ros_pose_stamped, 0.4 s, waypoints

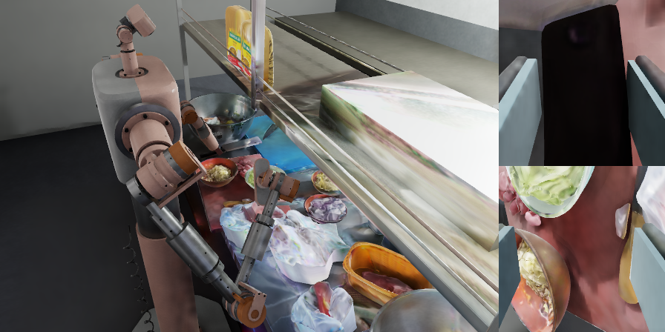R 349 -118 178, 23 72 -66, -20 -63 -75, 40. L 331 304 86, 47 12 -87, -1 -99 -14, 30. Camera -67 -1056 962, 31 77 -56, 93 -37 0
right_pose: {position: {x: 0.3487, y: -0.1175, z: 0.1782}, orientation: {x: -0.899, y: 0.140, z: -0.067, w: 0.409}}
right_gripper: {position: 0.0404}
left_pose: {position: {x: 0.3309, y: 0.3036, z: 0.0859}, orientation: {x: -0.967, y: 0.020, z: -0.243, w: 0.068}}
left_gripper: {position: 0.0297}

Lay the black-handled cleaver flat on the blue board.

right_pose: {position: {x: 0.3486, y: -0.1175, z: 0.1779}, orientation: {x: -0.899, y: 0.140, z: -0.067, w: 0.409}}
right_gripper: {position: 0.0392}
left_pose: {position: {x: 0.4807, y: 0.2634, z: 0.0997}, orientation: {x: -0.957, y: -0.160, z: -0.218, w: 0.108}}
left_gripper: {position: 0.0000}
